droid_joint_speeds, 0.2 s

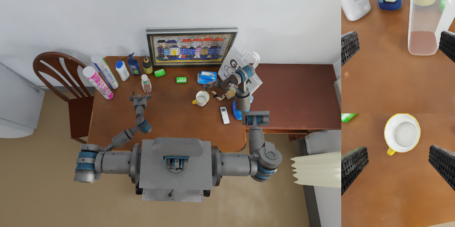R joints 152 -78 -107 -92 42 131 60, 464 -220 260, 21 16 -96, -42 -87 -24, 74. L joints -84 -84 145 -109 50 78 -63, 539 261 105, 79 14 -60, 14 -99 -4, 92. Camera -37 13 1406, 30 1 -95, 2 -100 -1

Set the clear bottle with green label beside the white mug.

[0.00, 0.00, 0.00, 0.00, 0.00, 0.00, 0.00, 0.20, 0.21, -0.02, 0.18, 0.02, 0.41, -0.35, -0.12, 0.01]
